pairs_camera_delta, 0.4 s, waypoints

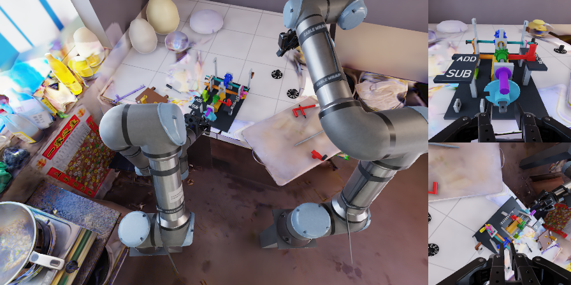R 269 -362 930, -39 45 80, -85 16 -50, 12. L -49 -108 1162, 39 -46 80, 90 37 -23, 38. Camera 1068, -2 -47 -89

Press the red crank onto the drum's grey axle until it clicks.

R: position x=+0 y=+0 z=+1 grip=+1 | L: position x=-13 y=+15 z=-26 grip=-1
